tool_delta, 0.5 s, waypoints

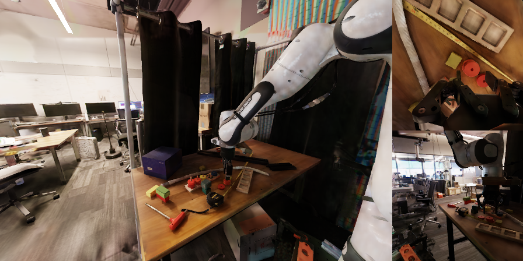R 151 407 621, 0 100 -1, -5 -1 -100, 50. Camera 457, -1 24 97, 100 3 0

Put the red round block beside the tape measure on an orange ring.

R502504498501500506500
